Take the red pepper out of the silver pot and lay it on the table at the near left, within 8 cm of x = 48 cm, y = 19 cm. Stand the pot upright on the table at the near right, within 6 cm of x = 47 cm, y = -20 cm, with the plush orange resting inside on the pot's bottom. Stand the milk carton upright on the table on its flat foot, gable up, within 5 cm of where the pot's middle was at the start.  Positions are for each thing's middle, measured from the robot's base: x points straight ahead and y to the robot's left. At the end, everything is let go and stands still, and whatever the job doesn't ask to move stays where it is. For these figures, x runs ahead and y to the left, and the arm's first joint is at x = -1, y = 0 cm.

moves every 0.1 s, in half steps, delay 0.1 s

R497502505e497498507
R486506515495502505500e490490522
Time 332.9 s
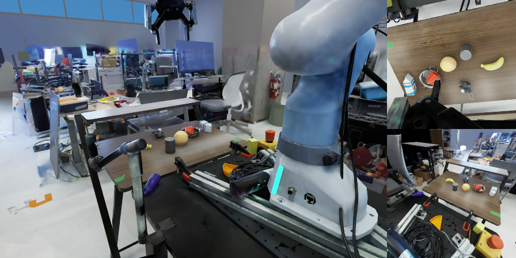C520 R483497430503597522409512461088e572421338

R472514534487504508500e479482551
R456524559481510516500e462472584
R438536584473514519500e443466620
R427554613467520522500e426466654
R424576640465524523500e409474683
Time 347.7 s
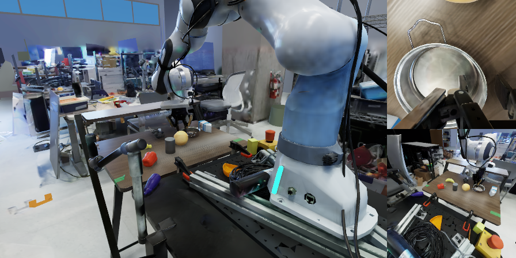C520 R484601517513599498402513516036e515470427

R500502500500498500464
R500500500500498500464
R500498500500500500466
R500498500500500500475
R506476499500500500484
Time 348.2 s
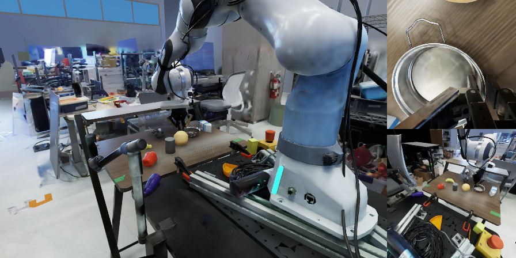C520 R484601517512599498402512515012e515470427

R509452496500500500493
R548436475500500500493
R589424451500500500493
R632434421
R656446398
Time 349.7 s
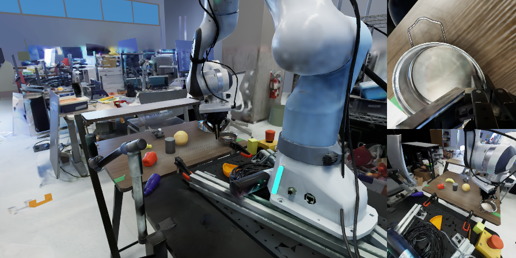C520 R527600495512599499402513515007e529447421

R501504486498500500528
R504504487498500500528
R504502487500500500527
R504502489500500500518
R504500489500500500510
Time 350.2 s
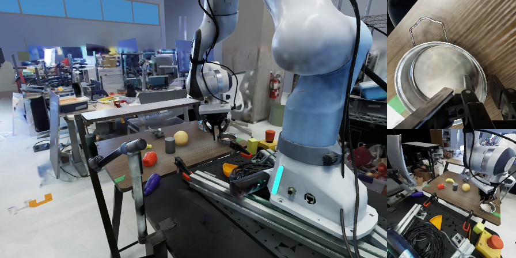C520 R527600495512599499402513515028e528447421

R504500487
R504500487
R502500487
R502498489
R501496494
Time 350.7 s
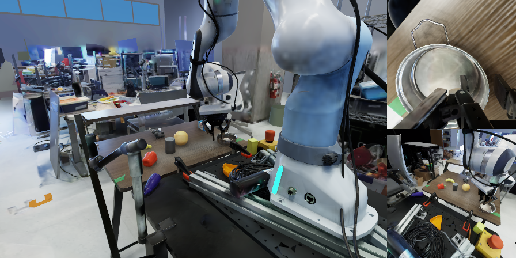C520 R528601494513599498402513515034e528447421

R499494496
R498494498
R498494498
R498494498
R498494498
R500496498
hold
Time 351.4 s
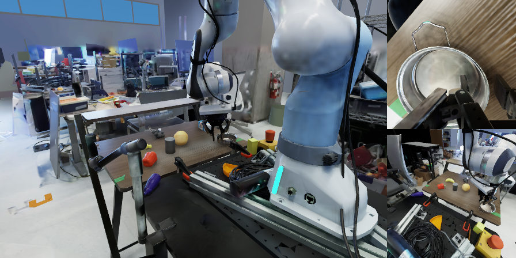C520 R528600494512599499402512515034e529447421

hold
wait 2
R500478500
R500454500
R477416496498500502508
R455384490498500502508
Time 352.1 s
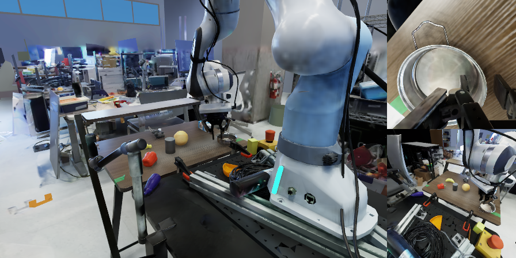C520 R526597494511599499402511515035e529444418

R411388482499500504526
R377404474499502506519
R356442467499502508536
R348472467500502510527
R359494473499504508527
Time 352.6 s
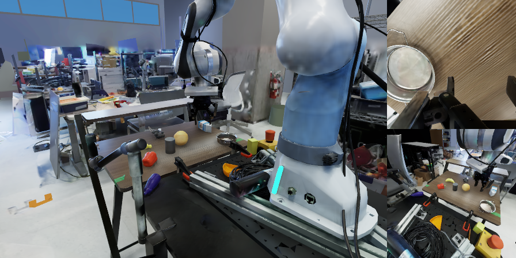C520 R507581491505600500401505513066e530436409

R371502483499506508518
R402504498499506504510
R426506505498506502500
R457512512498506500500
R478514514498506498500
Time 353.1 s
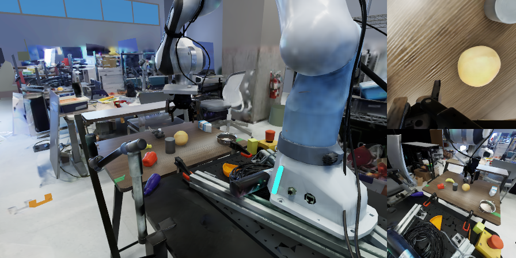C520 R486578486499600501401499512088e526436406

R490516514497506496500
R494516513497506496500
R494514513497506496500
R494514513497506496500
R494512513
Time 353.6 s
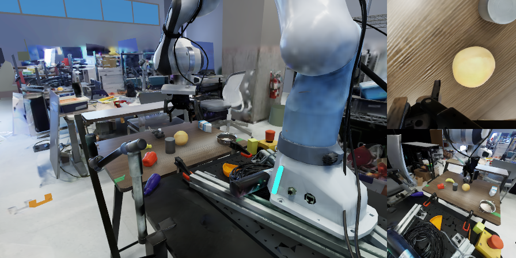C520 R484579486499600500401499513088e525437407

R498510511
R499506508
R503502504
hold
R502496498
